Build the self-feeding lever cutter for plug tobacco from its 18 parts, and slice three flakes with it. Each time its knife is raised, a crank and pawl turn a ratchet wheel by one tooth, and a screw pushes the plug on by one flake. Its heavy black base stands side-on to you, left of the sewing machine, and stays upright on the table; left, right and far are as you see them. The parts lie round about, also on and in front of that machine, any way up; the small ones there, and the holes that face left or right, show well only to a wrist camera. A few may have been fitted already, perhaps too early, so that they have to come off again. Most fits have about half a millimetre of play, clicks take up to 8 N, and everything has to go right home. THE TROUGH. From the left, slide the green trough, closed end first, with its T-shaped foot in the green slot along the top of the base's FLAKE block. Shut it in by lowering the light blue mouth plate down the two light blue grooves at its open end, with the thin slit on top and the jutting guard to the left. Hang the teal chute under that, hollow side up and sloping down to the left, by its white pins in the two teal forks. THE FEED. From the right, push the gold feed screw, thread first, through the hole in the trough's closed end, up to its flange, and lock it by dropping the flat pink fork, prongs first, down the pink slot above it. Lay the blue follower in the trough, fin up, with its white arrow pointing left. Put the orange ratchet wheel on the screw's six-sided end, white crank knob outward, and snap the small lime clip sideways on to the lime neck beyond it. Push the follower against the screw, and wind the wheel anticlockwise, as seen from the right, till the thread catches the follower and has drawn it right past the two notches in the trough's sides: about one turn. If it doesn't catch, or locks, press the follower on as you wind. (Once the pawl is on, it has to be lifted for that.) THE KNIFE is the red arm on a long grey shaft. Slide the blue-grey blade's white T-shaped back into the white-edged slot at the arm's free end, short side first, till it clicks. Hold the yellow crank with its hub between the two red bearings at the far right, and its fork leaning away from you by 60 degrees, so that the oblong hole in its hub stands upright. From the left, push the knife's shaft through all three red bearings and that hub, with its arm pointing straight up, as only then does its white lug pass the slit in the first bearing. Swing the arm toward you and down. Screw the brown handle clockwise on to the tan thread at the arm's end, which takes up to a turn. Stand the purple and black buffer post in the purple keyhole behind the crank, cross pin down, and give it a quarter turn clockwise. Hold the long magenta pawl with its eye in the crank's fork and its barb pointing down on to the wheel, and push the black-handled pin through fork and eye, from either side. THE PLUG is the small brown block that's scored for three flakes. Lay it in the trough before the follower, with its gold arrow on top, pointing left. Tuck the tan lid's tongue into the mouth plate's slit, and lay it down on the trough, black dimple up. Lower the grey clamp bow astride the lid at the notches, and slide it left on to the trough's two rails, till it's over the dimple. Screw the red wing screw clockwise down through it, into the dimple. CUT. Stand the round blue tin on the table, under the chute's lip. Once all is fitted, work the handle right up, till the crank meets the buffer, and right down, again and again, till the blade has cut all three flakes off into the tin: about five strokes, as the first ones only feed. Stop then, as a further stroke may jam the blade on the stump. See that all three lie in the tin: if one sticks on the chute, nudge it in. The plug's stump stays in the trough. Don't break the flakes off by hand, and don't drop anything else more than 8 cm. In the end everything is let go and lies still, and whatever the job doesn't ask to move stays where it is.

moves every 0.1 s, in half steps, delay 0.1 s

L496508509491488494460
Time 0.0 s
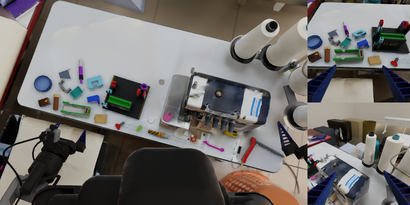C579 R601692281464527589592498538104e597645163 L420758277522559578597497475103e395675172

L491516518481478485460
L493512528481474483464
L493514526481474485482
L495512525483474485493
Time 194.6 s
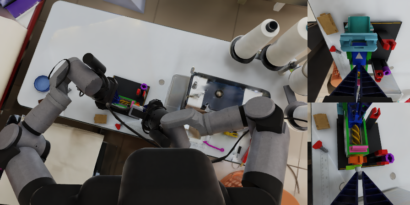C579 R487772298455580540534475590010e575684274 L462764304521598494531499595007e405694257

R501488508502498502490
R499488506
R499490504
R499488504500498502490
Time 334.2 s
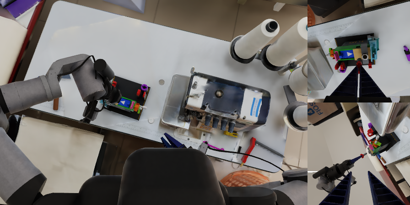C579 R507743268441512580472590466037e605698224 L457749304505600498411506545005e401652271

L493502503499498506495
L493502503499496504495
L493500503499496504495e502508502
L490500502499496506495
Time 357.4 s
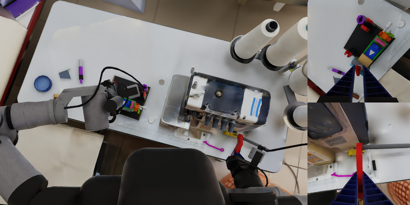C579 R580770254506577564590524463012e622664219 L463749305512594533527529408019e397669265

R479486494501494508490 L507502493507502497500
R479486494501496508490 L509502492507500497500
R479486494501496506490 L507504493507500497500
R479486494499496506490 L507504493507502497500
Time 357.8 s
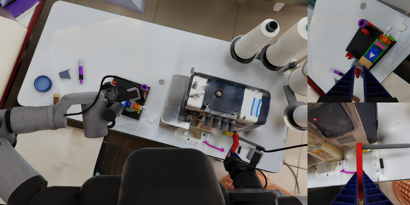C579 R575766254499576565590529467012e622662218 L464749305514591539528534410019e395670263

R478486492499494508490 L506504491507502495500
R478484492500494510490 L507502493507500495500
R480486490498494509490 L506502491509500494500
R478484490498494509490 L508502490509502494500
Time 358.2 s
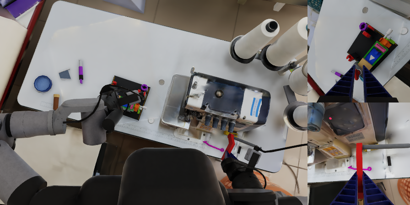C579 R571764254493575565589535470012e622660218 L466749304517588544529539412019e394671261

R476484492498494511490 L508504488507502497500
R480486491499494508490 L507502493507502497500
R478488492498492509490 L508502490509502494500
R476490490494492511490 L508502490511500494500
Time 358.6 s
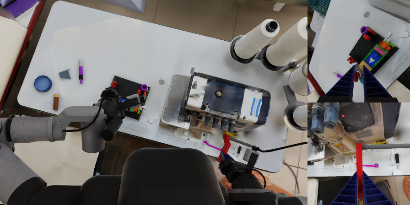C579 R565760252483575564588541475012e623656218 L467748304521583552529545416019e393674258

R477490494496492511490 L508502488509500494500
R475488495496492509490 L508502488509502492500
R475488495496492509490 L508502490511502492500e491522473
R479490498496494509490 L506504489507502495500e494522479
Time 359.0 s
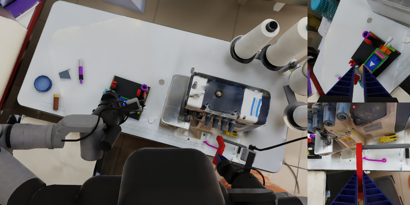C579 R559758251474576560585547478012e623652219 L469748303525577558531551420019e391677255

R480496504496494509490 L510500490507502495500
R475498507494492509490 L511496494511502494500
R475498509491492508490 L512500488511502492500
R474496511492492510490 L510502486511502492500
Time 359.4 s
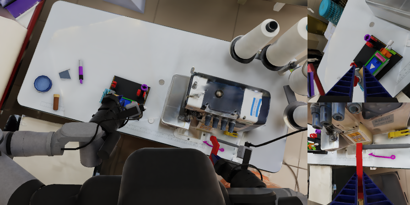C579 R555758251467577555583551479012e623650220 L470747303528572563533555423019e390680251

R472496511492492510490 L510500486511502492500
R485498507495496505490 L506502489505500495500
R485496509497496505490 L506502489503502495500
R479496508493494507490 L509498492509502494500
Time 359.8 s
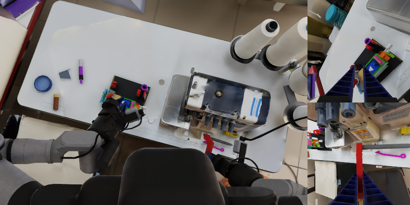C579 R549757253459577549581555480012e623649223 L472746301532566569535559427019e389683246

R476492515491494508490 L508500488509502492500
R476492515491494508490 L508502486509502492500
R474492515493494507490 L504502491509502494500
R478494512493494505490 L504504489507502495500
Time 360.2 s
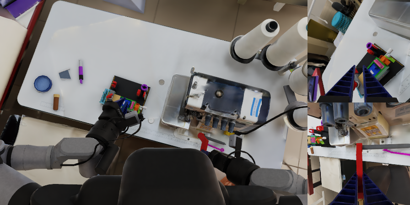C579 R544756255453578542578558479012e622648225 L473745300536558573537563432019e388685242

R478490512493496507490 L506500491507502495500
R478486510493496507490 L504502489507500495500
R479486510493496505490 L506500491507502495500
R478486510493498505490 L506502489505502495500
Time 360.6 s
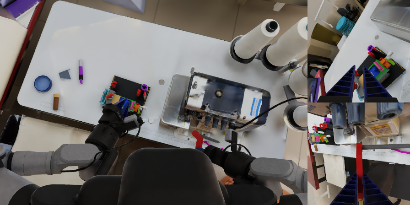C579 R539754258448578536576561478012e622648228 L475745299539552576539566436019e387687238

R477486508493498507490 L504500491507502495500
R475484509493496507490 L504502491507502495500
R477486508493496507490 L504502491505502495500
R483490507495498505490 L504502491504502497500
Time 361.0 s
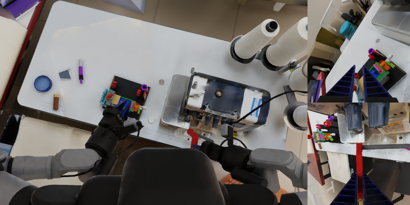C579 R535751259444577531574563477012e621647231 L475744299541546579541568439019e387688235

R485490507496500503490 L504500491506502497500e500510478
R481486508494500503490 L504500491507502495500e499510474
R479482506495500505490 L502500491507500495500
R479482508495500505490 L503500493507502495500
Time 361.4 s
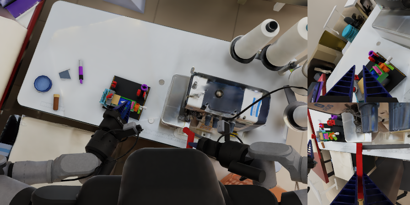C579 R531748261441576528572565474012e620647234 L476743297543540581543570443019e387690231

R478484504495500505490 L504500491505502495500
R477482506495498505490 L502502491505502495500
R477482506493500505490 L504500491507502495500
R479484508495500505490 L504502491506502497500
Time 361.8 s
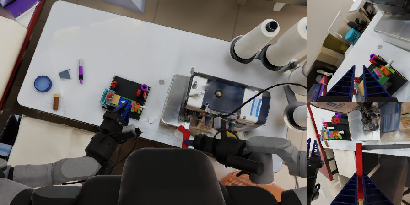C579 R526744263439575525569566471012e619646238 L477742297546533582545571446019e387691229

R479484506 L504500491505502495500
R479484506496500501490 L504498491507502495500
R477484506496500501490 L504502489506502497500
R477484508496498501490e496506511 L504502489505504495500
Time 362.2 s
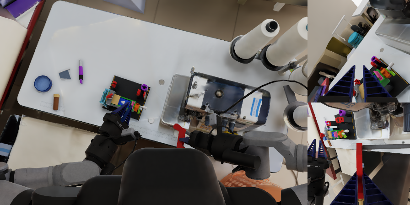C579 R521741264438575523568566469012e618645241 L478741296547528584547572449019e387692227

R479484508e496506511 L504500491507504495500
R478484510496500501490 L502502489507502497500
R477484508494500501490 L504500489505502495500
R481484508 L502500491505502495500
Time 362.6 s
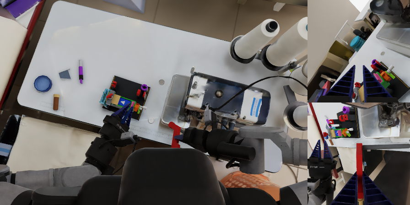C579 R517738265437575520568566468012e617646245 L478740295550521584549573452019e388693225

R482488512498500500490 L502500491506502497500
R478488514 L502502489506502497500
R479488518498502500490 L502500491507502495500
R479488516 L502500491507502495500
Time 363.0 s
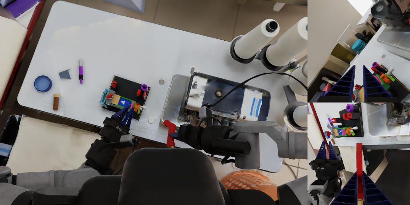C579 R512735268437575518567565466012e614646250 L479739293552514584552573456019e388694224

R479488516498500500490 L502500491507502495500
R479488516496500501490 L502498491505502495500
R479488518e489506518 L501500492506502497500
R481490516e491508516 L502498491507502497500
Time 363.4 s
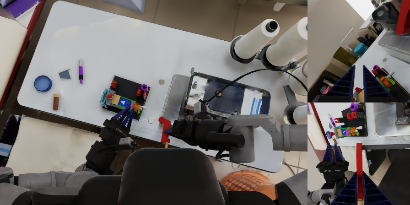C579 R507732271436575517567565464012e611646254 L480738292554508584554574459019e389695224

R479492516498502500490 L502500491507502495500
R479494516496504503490 L502500491505504495500
R477492519 L501500492506504497500
R477494517498504502490 L502496491507502497500
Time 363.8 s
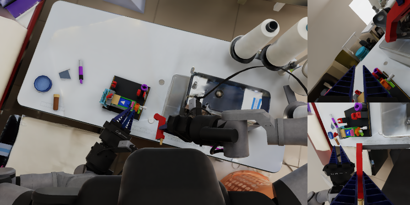C579 R503731273436575517566565463012e609647258 L480738291555502583556573461019e390696223

R477494517 L502496491507502495500
R477494517498504502490 L502498491507502495500
R477492519 L503498493507502497500
R479494518498502502490 L505498493507504497500
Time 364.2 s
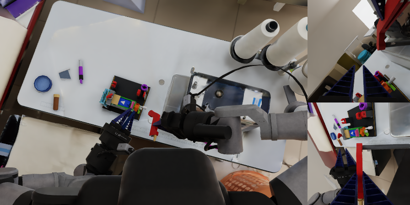C579 R498729276435574517564566460012e606649262 L481736290556496582558573464019e391697223

R477496517499504504490 L501498496
R475496517499504506490
R476498515499504504490
R477498517499504504490
